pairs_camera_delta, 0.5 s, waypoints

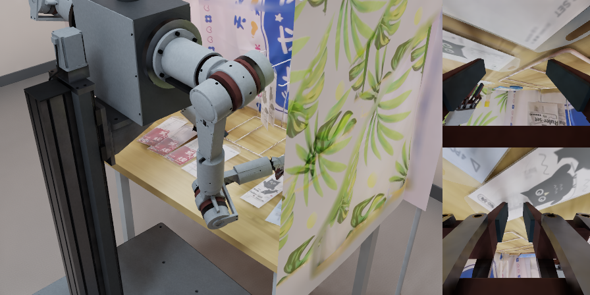R 201 91 1827, -21 39 90, -95 12 -28, 21. L 10 -23 2014, 71 69 15, 26 -45 85, 78. Camera 1104, 0 -84 -55

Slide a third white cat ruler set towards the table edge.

R: position x=-68 y=+7 z=-8 rotation rx=-0.2 ry=+1.9 rz=+2.2 grip=+1
